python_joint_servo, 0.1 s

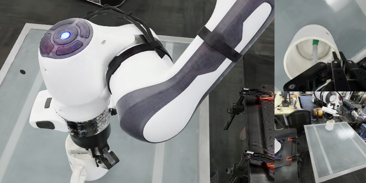R joints -1 24 22 -116 -11 137 -23, 562 210 122, -2 2 -100, -77 64 3, 7. Camera 438 462 719, 9 -59 -80, -99 -15 0
arm.servo_j([-0.018, 0.425, 0.381, -2.018, -0.195, 2.394, -0.409])
arm.gripper.move(0.007)

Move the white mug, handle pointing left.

arm.servo_j([-0.003, 0.539, 0.393, -1.897, -0.225, 2.359, -0.513])
arm.gripper.move(0.000)
